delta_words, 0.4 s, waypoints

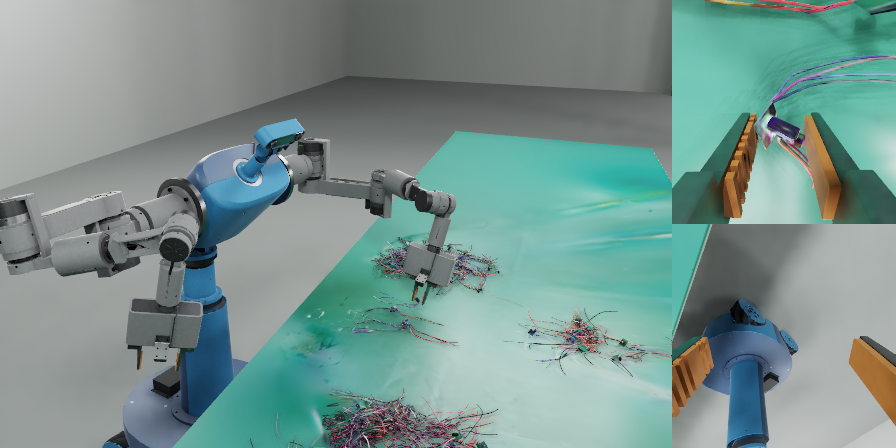R -365 695 1068, -25 95 17, -95 -20 -23, 68. L 242 806 1575, -23 97 -7, -88 -18 45, 23. Base. Camera 840, 0 34 94, 100 0 0

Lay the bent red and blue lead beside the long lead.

R right 0 L down 5 tipaway 0 close 7
